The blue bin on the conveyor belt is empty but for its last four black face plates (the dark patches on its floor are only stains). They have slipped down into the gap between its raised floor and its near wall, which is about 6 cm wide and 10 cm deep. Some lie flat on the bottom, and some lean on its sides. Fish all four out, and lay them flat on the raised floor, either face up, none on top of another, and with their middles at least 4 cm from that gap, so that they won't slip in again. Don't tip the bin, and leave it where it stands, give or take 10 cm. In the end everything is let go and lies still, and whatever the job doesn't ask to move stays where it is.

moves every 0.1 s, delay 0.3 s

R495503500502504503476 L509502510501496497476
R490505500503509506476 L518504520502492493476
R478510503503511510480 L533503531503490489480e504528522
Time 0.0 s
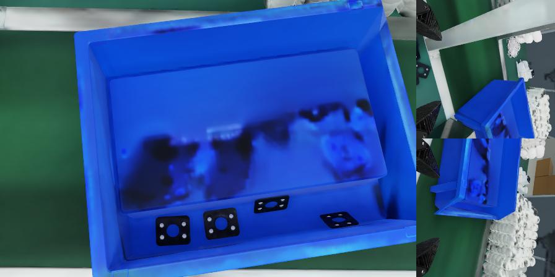C576 R586620234479557580596497527093e573614115 L418622209522557579596501472093e426586078

R470511507503512512491e492493477 L538503536503489488491e506533529
R465511512494503509500 L543503537501491489500
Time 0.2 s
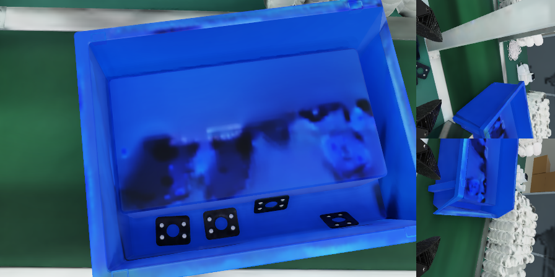C576 R585621234482554582597498523083e569615114 L419623211520557580597499477083e426589079

R462508519487494506500 L545502538500491488500
R462494532492489501500 L547498540499493489500e525541556
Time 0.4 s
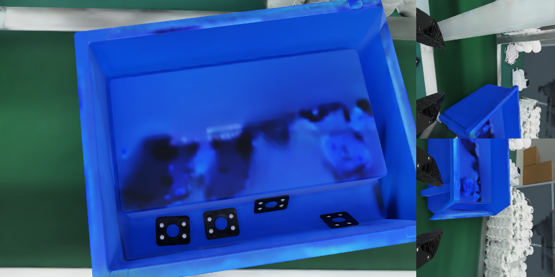C576 R580622236485550585599505514069e564615113 L425624217516554583599492486070e428595084

R478492522495493499500 L530498524499497493500e506521534
R482495517490494497500e582475548 L527498524499497495500
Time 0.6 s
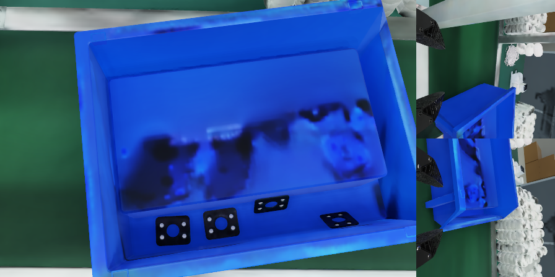C576 R573627237483557580598513512068e567615116 L433626224514554583599485494069e432603093

R486499511490496498500e582472538 L515502515498497497500
R478494516485495495500e584464570 L533497522497499495500
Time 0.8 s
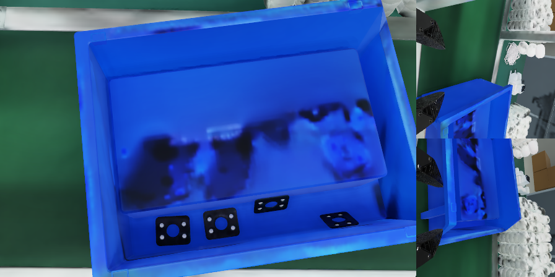C576 R568626242478560577597515517068e572617127 L440627230513554583598479499069e436610101

R469489522480493493500e581452595 L535503527492497496500e497516558
R455487527476494490500e578436614 L548500534489500496500e500515577
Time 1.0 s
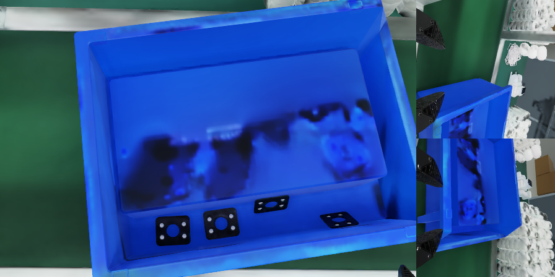C576 R563627246475562575597514521068e577616132 L445627234512555583597476502069e439613109

R447486530472497487500e565424630 L547501533486501499500e503509583
R447495527467504483500e539422635 L551499532484503501500e507501587
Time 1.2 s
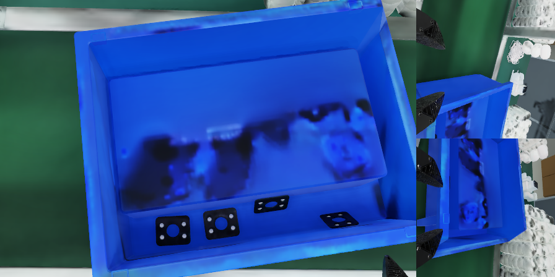C576 R561629248475564573597514522068e582615135 L448627236511557581597474505069e441615114

R451505525464510479500e509423633 L553498530482504504500e426478593
R467514518466514476500e496427614 L551499526481505507500e368435612
